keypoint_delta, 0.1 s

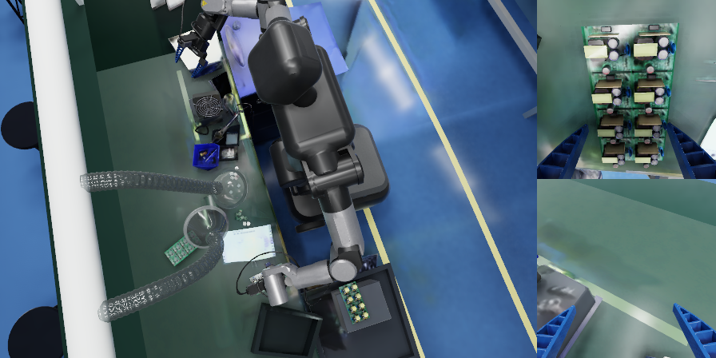R -373 1206 809, -56 59 -57, -72 -1 69, 102. L 27 1366 -109, 1 100 0, -42 0 91, 82. Camera 1385, 0 97 23, 100 0 0

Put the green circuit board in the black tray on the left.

L500500500502500496498500504
